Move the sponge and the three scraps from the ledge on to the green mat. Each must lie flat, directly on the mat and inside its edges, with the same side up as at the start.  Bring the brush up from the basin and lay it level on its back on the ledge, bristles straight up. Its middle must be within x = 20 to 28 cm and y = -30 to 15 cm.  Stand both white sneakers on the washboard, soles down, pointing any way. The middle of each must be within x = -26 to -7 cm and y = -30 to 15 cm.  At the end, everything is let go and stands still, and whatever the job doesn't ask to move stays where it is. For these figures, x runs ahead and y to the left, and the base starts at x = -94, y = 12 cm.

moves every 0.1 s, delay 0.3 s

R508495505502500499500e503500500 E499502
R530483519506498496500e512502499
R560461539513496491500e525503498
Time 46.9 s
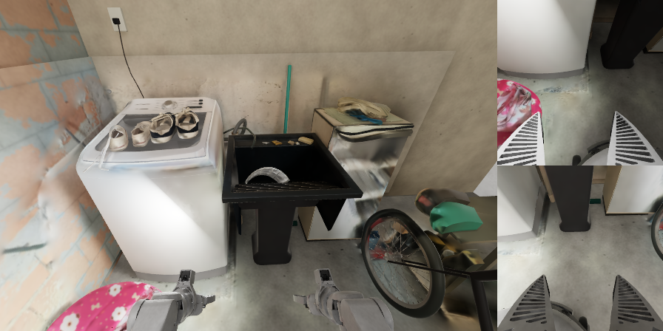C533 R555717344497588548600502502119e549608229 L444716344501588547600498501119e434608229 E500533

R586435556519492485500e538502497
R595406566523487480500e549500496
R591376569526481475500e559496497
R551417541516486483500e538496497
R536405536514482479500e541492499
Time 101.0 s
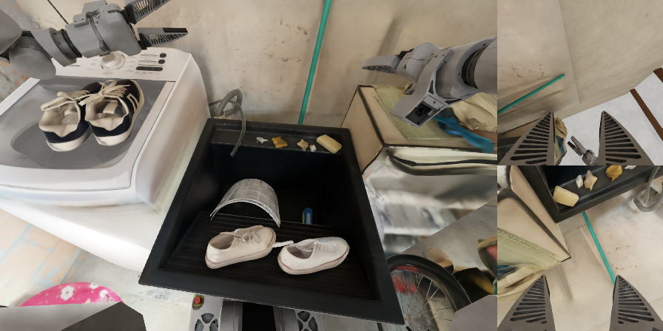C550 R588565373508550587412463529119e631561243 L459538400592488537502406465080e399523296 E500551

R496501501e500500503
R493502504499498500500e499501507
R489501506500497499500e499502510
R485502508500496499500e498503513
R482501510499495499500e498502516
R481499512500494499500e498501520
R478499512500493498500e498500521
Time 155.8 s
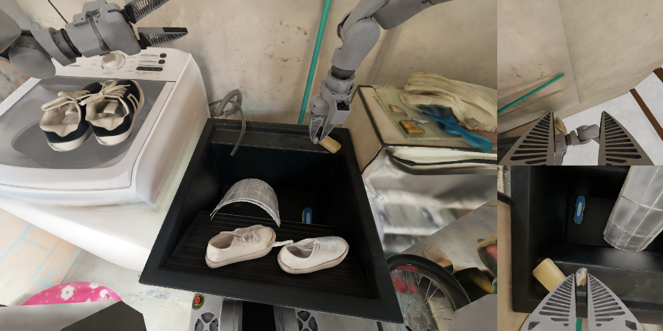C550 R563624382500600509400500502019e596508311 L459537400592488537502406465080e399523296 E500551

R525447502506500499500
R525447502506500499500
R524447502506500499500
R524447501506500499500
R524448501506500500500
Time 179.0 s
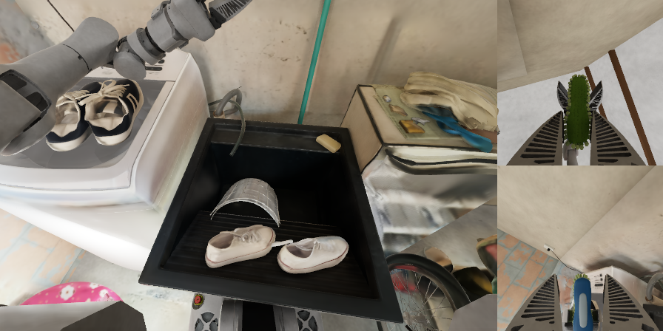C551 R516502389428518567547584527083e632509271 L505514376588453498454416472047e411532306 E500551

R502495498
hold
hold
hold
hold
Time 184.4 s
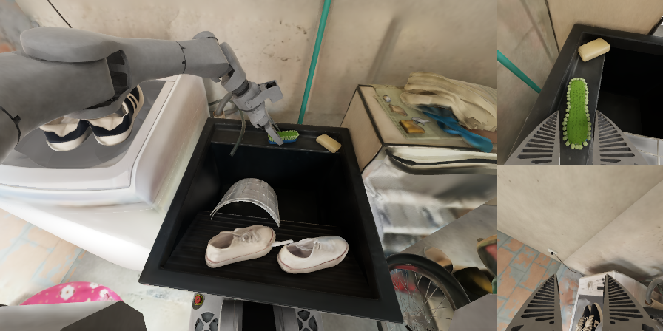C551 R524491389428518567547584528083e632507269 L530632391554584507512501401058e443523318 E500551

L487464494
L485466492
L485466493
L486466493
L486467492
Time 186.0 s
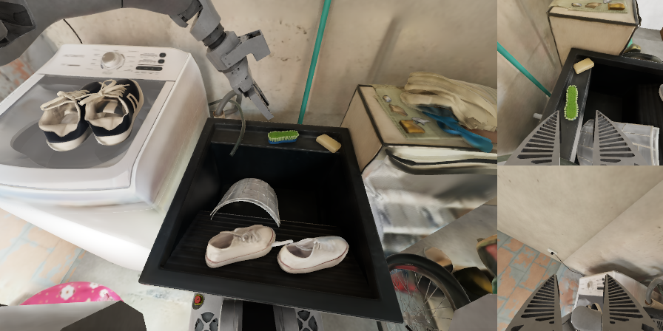C551 R524491389428518567547584528083e632507269 L517598383554584507512501401058e424504311 E500551

hold
hold
hold
hold
hold
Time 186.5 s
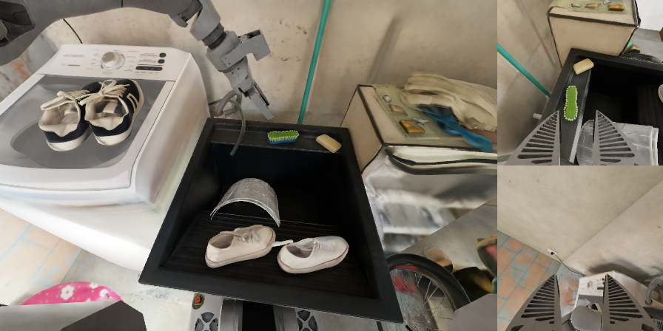C551 R524491389428518567547584528083e632507269 L517598383554584507513500401058e424504311 E500551

hold
hold
hold
hold
hold
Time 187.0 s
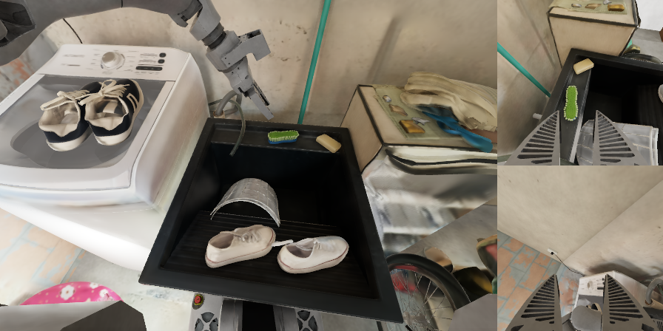C551 R524491389428518567547584528083e632507269 L517598383554584507513500401058e424504311 E500551

done
